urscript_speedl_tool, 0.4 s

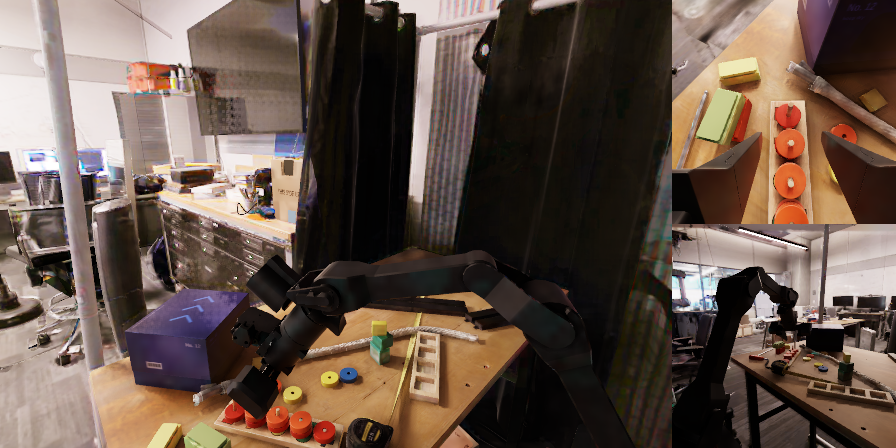R -139 394 459, -57 80 16, 26 0 97, 53. Camera 480, 0 25 97, 100 1 0

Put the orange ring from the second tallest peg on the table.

speedl(in_tool([-0.027, 0.002, 0.039, 0.00, 0.00, 0.00]), a=5)
rq_move(97)
